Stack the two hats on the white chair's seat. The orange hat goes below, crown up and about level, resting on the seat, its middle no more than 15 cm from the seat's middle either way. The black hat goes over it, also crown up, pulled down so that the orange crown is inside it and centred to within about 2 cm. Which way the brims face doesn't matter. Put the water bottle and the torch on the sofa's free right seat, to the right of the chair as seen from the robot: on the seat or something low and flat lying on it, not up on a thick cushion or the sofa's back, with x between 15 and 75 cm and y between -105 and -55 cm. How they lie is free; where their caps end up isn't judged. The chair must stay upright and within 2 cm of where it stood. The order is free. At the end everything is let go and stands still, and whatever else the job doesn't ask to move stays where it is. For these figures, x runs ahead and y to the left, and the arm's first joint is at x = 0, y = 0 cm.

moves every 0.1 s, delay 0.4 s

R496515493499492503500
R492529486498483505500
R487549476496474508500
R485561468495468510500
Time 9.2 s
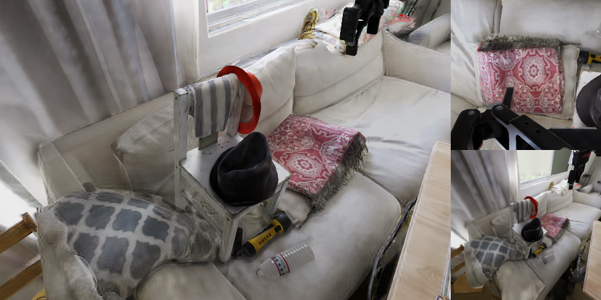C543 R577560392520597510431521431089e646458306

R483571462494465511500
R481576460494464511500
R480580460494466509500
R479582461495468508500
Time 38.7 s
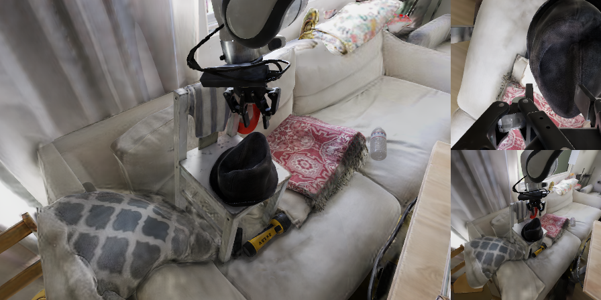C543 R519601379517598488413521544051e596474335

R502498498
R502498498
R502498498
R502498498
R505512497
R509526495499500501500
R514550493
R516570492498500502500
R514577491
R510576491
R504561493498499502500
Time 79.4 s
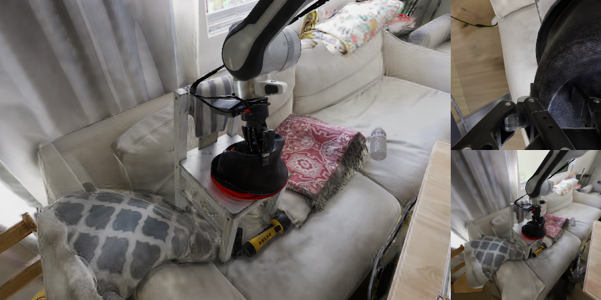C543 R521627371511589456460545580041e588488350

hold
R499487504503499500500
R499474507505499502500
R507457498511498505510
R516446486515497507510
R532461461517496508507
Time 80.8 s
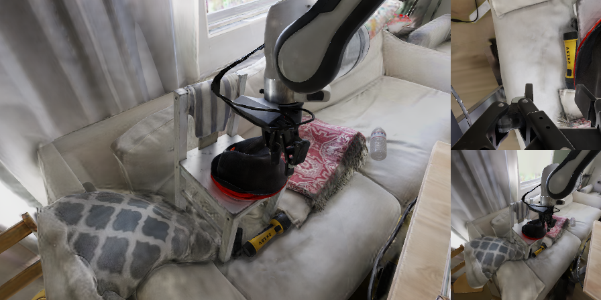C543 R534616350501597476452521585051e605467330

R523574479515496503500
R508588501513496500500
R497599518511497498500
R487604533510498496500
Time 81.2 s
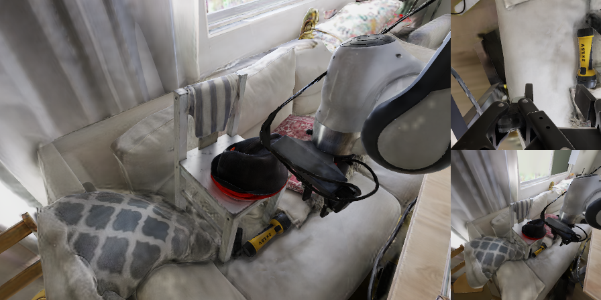C543 R551626328493600494448502585051e605466321

R480606542510498496500
R475605546509496496500
R474603547509495496500
R475592540508495497500
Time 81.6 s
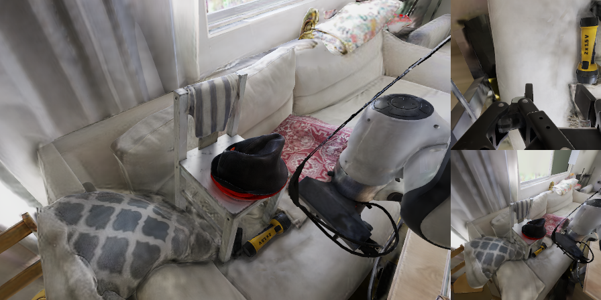C543 R556643328493600504446493584051e588477319

R477580534507495497500
R481557520505495499500
R485538510503496500500
R488523502501496500500
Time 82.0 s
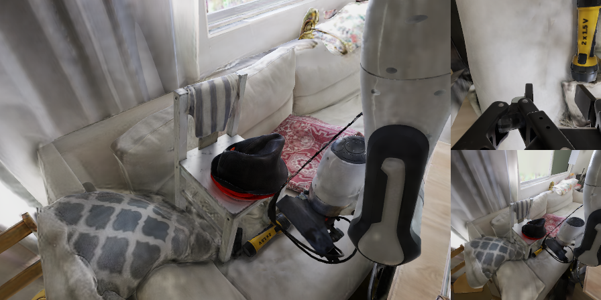C543 R552667342498599512445489583051e569500322

R490514500501497501500
R492510499501497501500
R494510499
R495509499
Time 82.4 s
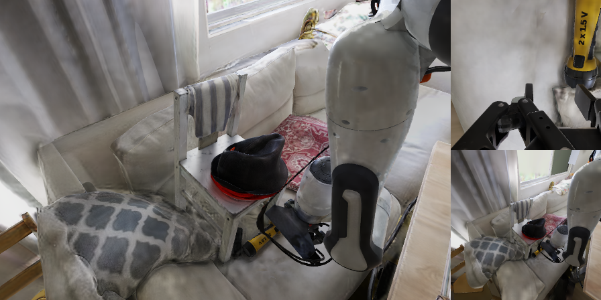C543 R549682349500599517444486582051e562516322

R497508499
R499506499
R500503500
hold
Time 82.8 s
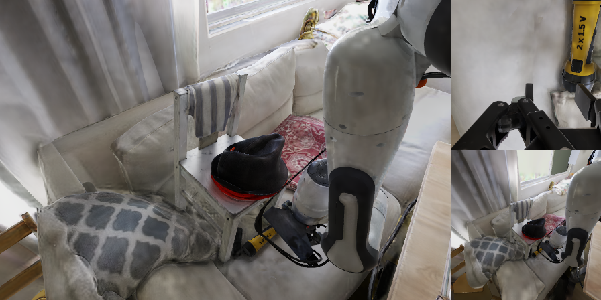C543 R548683349499599517443486581051e562518322

R500498500
R499497499
R500497499
R500497499
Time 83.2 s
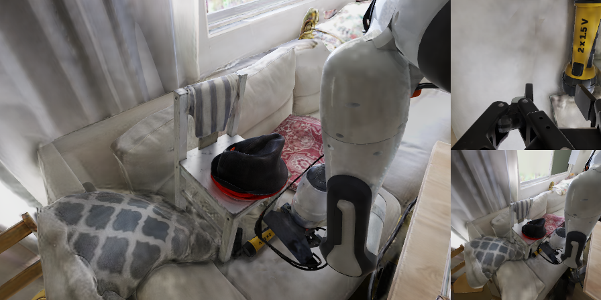C543 R547685349499598518442485580051e561520321

R500497499
R500497499
R500497499
R500497499
R496509503501500501500
R493521507503499502500
R489535511505498503500
R487548515507497503500
R487555517508497504500
R484556522510496505500
R480554527511496506500
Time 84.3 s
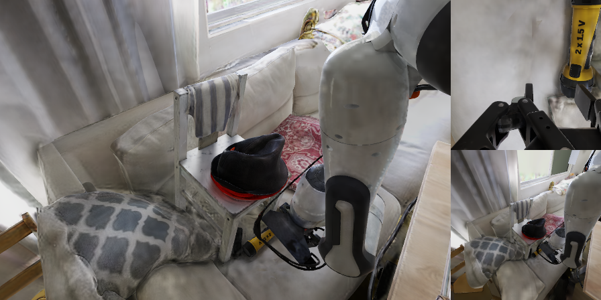C543 R545686349497598519442483580051e560524320

R480547526511497505500
R476541530511497506500
R474535530510497507500
R476529528509498507500
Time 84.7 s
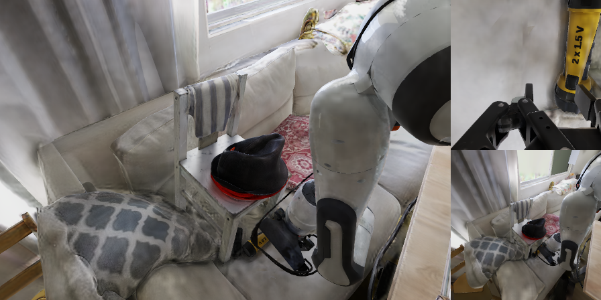C543 R542697353494597524441477577051e559534319

R480527526507499506500
R483525523505500505500
R486522518504500504500
R490520513501501502500
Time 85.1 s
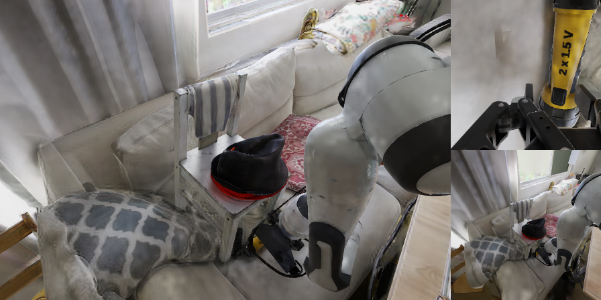C543 R537706360489594532440468574051e559548315

R493520510499502501500
R496520508
R497520508
R499518506
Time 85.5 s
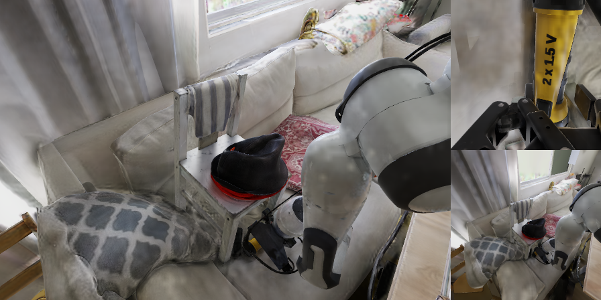C543 R532710366486592536441463572051e560555315

R500519505
R500519505
R500518505
R500515505
